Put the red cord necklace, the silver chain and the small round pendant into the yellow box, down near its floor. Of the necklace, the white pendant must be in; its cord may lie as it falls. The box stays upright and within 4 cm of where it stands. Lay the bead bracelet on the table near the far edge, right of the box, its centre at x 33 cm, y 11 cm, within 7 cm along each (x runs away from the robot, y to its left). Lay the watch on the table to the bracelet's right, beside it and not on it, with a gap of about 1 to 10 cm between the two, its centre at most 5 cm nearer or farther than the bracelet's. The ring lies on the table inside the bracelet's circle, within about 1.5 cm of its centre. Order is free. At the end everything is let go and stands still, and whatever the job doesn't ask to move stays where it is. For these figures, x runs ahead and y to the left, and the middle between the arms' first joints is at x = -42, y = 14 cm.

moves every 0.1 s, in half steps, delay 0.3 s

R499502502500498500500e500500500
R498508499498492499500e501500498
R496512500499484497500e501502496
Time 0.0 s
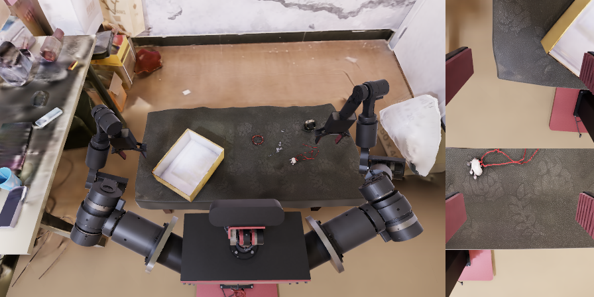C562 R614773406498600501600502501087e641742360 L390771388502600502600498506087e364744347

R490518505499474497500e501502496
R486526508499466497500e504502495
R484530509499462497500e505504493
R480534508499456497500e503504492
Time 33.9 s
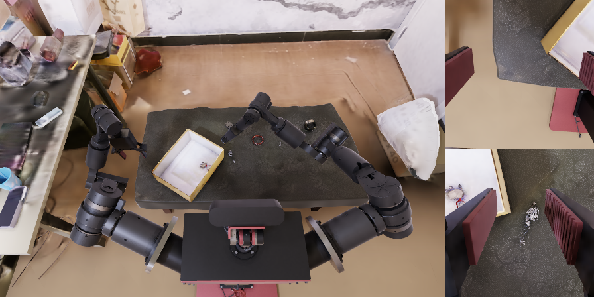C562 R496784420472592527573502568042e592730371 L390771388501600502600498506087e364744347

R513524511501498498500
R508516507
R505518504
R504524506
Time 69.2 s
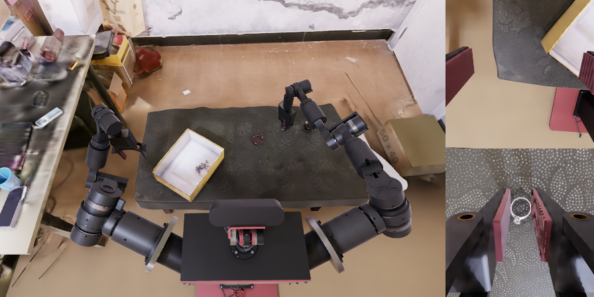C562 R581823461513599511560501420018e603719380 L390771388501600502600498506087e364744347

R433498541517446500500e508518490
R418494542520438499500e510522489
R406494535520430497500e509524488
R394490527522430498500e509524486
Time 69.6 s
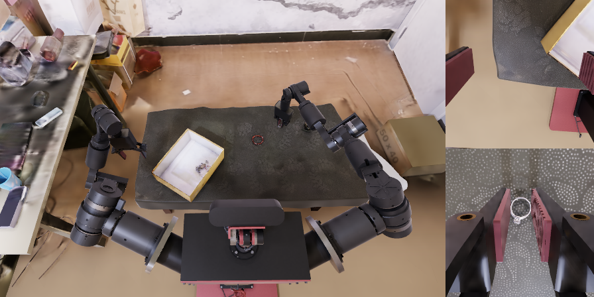C562 R574823468509597522579506439018e604721379 L390771388501600502600498506087e364744347

R386488515525430496500e511524487
R385486504525432496500e509522486
R389484493523436496500e507520488
R399484486521444495500e504518489
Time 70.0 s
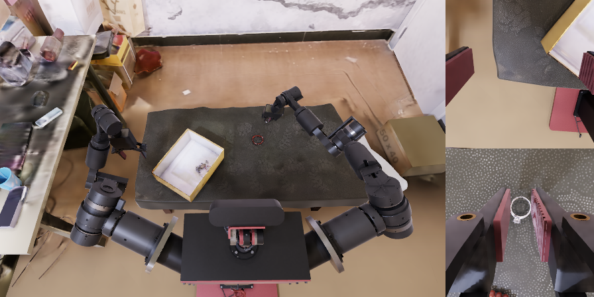C562 R553821475496592539599509489018e606726376 L390771388501600502600498506087e364744347

R413486483518456496500e503514491
R434488482513468499500e503510492
R462494488509480499500e504506495
R486498497502494501500e501502498
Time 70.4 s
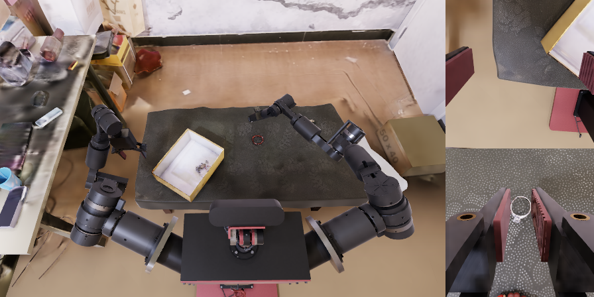C562 R531817474479585549593503535018e608730374 L390771388501600502600498506087e364744347

hold
hold
hold
hold
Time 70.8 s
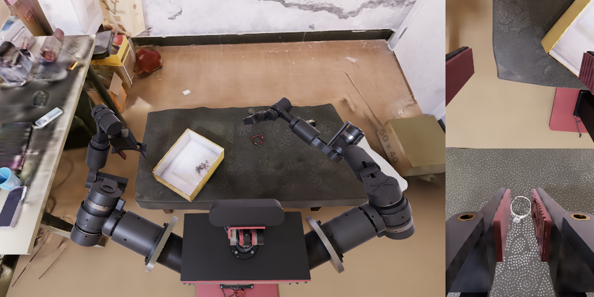C562 R524816471473583550588500547018e608731373 L390771388501600502600498506087e364744347

R500510500
R500520500
R500522500
R500524500
R500524500
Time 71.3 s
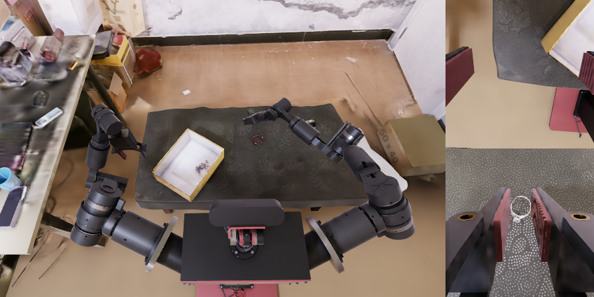C562 R523817472473583550588500547018e608731373 L390771388501600502600498506087e364744347

R500522500
R500514500
R500512500
R500514500
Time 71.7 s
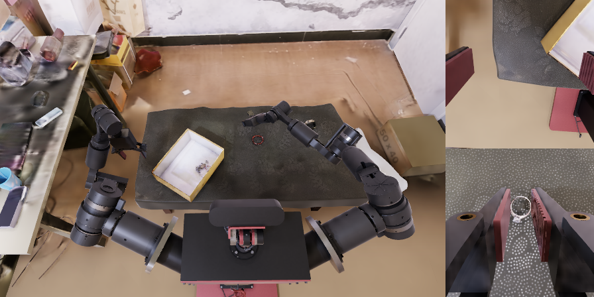C562 R523822472473583550588500547018e606732372 L390771388501600502600498506087e364744347

R500510500
R500508500
R500506500
R500504500500500500515
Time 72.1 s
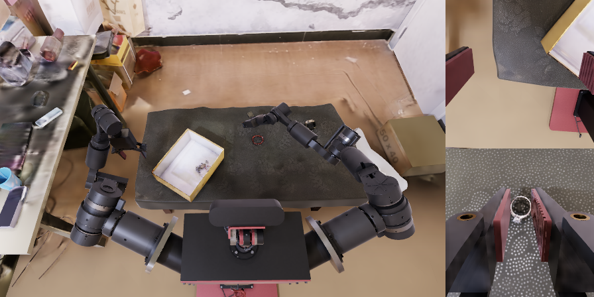C562 R523825472473583550588500547018e605733371 L390771388501600502600498506087e364744347

R502502501500500500515
R502500501500500500512
hold
hold
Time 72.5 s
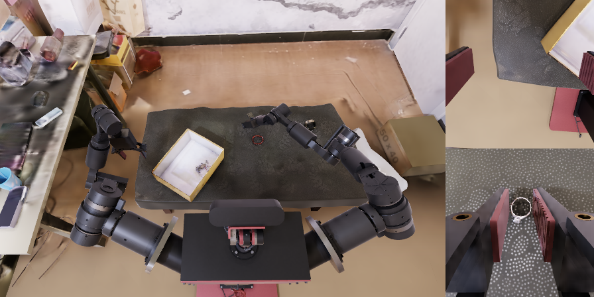C562 R523826472473583550588501547025e604733371 L390771388501600502600498506087e364744347

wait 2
R500492500
R500484500
R500480500500500500540
R500480500501500498540
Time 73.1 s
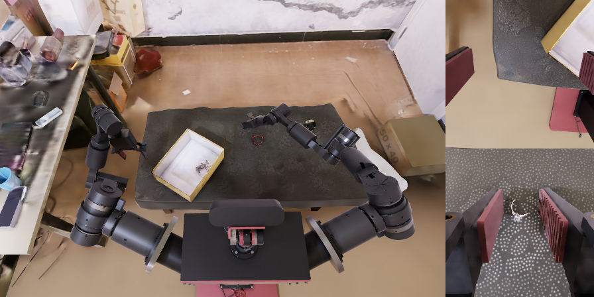C562 R523826471473583549588501547031e604733371 L390771388501600502600498506087e364744347

R500478500501500498539
R499476502502498501520
R499486502502500501509
hold
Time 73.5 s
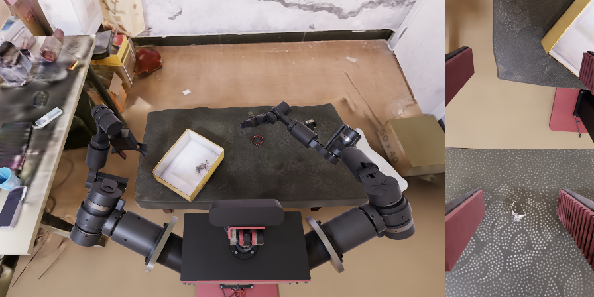C562 R524823471474583549589500547067e606733372 L390771388501600502600498506087e364744347

hold
hold
hold
R508504496497500497500e497496501
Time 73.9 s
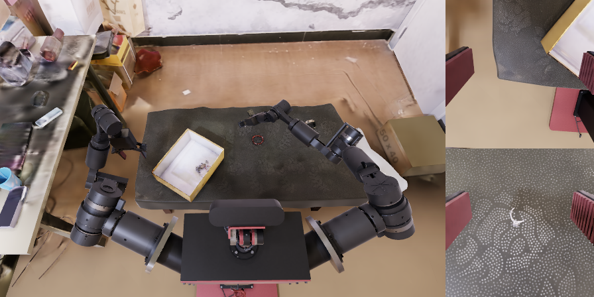C562 R524820472474582550589500546080e607732372 L390771388501600502600498506087e364744347

R525512486489498490500e489490507
R543518471478498483500e479482511
R552516453470498478500e471474515
R552510434464494476500e466468517
R544500420463492480500e467468515
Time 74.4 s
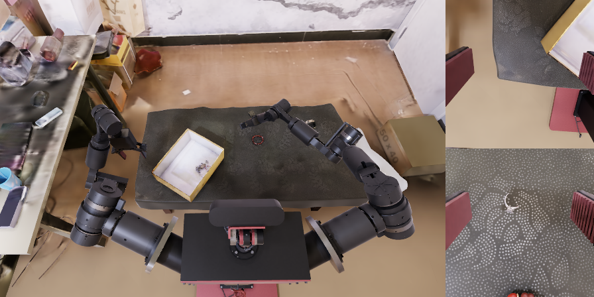C562 R528822469478587545588497548080e605731373 L390771388501600502600498506087e364744347

R535492417462492486500e472470513
R523488427469492491500e477474511
R511488453481496495500e485484505
R503494482492498497500e493494502
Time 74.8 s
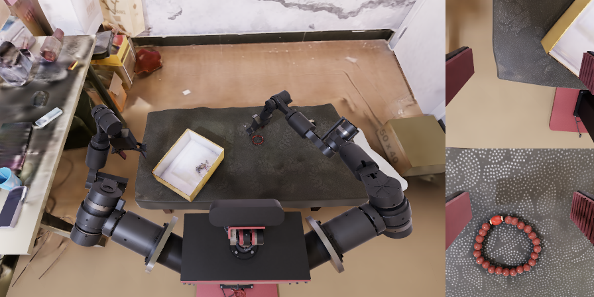C562 R539824454492598520584496554080e599725376 L390771388501600502600498506087e364744347

hold
hold
hold
hold
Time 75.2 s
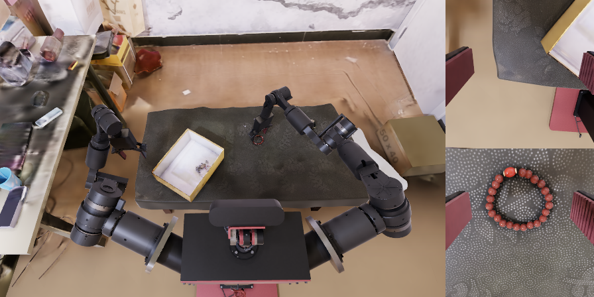C562 R541823446495600508582500557080e596722377 L390771388501600502600498506087e364744347

R501508498
R501518498
R501522496
R502522494
R501522496
R501522496
R501514496
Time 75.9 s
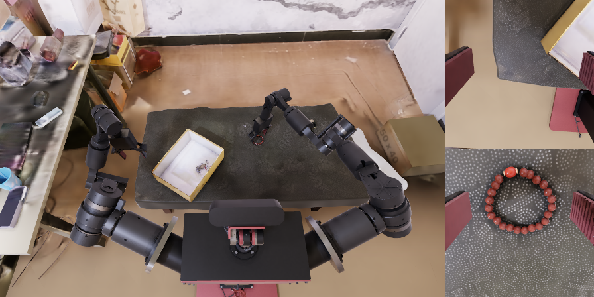C562 R541826446495600508582500557080e595722376 L390771388501600502600498506087e364744347

R501512498
R500514500
R498512499
R498508499
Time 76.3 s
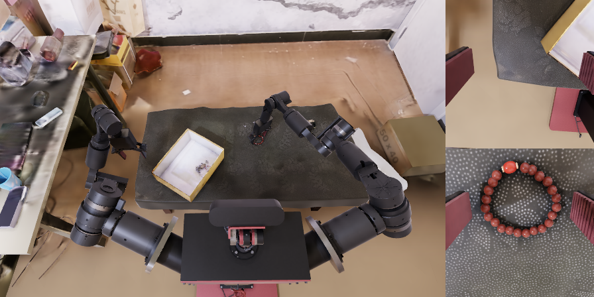C562 R541829445495600508582500557080e595723376 L390771388501600502600498506087e364744347

R500502500500500500492
R500498500500500500492
R500498500500500500488
R499498502500502500493
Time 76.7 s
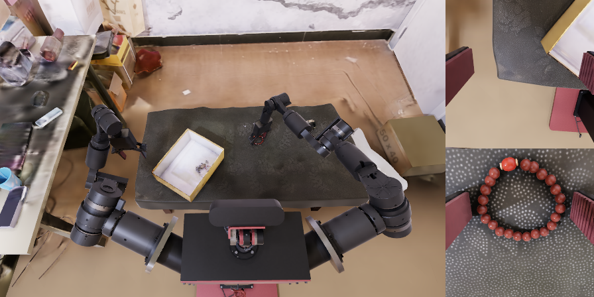C562 R541832445495600507582500557080e594724375 L390771388501600502600498506087e364744347

R501498503502502501490
R501498503502500501492
R502500501500498500489
R500500500500500500491
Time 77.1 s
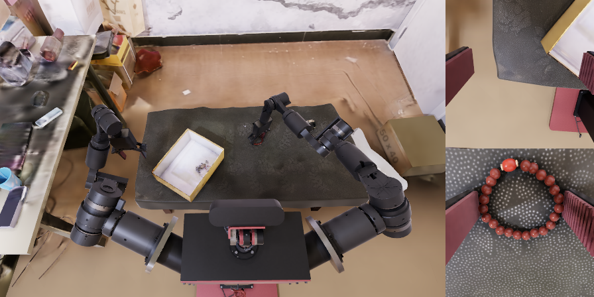C562 R540831445494600507582500557068e593723375 L390771388501600502600498506087e364744347

R500498500500500500492
R500500500500500500493
R500500500500500500493
R500488500
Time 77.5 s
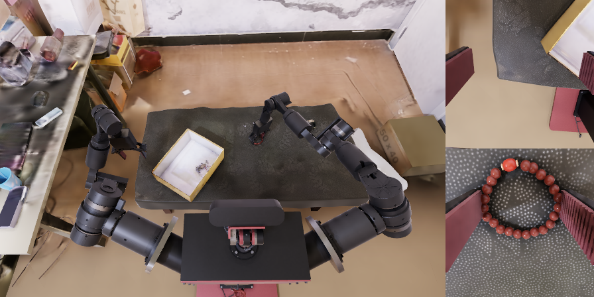C562 R540830445494600508582500557064e594724376 L390771388501600502600498506087e364744347

R500478500
R500474500
R500472500
R500484500
R499496502
hold
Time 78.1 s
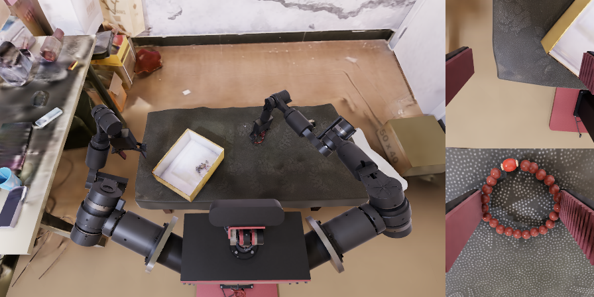C562 R541827445495600508582500557063e596723376 L390771388501600502600498506087e364744347

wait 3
R488498515506502502490e501504498
R462494556519508511490e500512494
R435486595535512520490e500520489
R422472612540512524504e499522487
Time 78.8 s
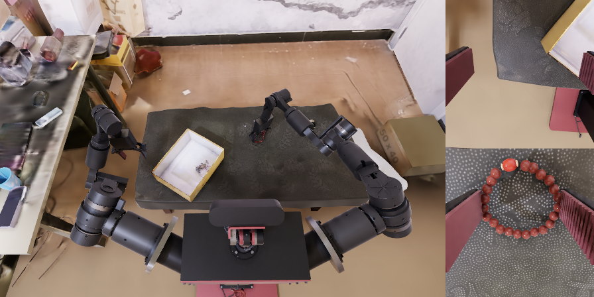C562 R541825446495599509583500556063e596724376 L390771388501600502600498506087e364744347

R426462601536508524500e496520488
R450468565525508518500e499514491
R481488523511504506490e501506496
R496498505
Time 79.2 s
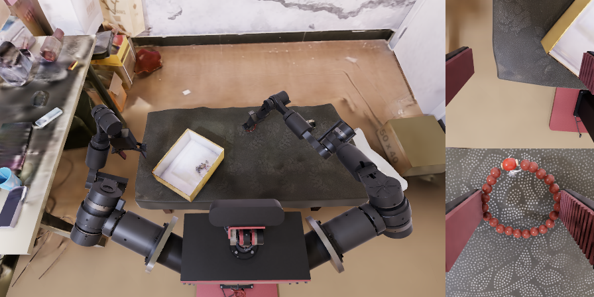C562 R528821465482593533587499549063e596726374 L390771388501600502600498506087e364744347

R500500500500498500504
hold
hold
R500500500500500500490
